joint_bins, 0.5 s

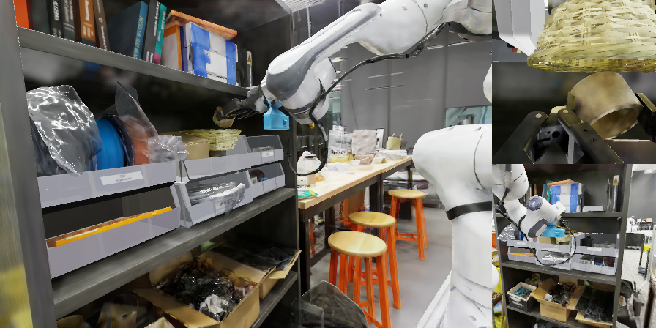R joints 64 -30 -49 -149 14 203 -33, 600 95 690, 90 32 -31, -33 94 2, 60. Camera -25 541 624, 76 -64 -11, -65 -76 -5

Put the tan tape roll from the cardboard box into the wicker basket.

124 139 131 136 130 114 133 61
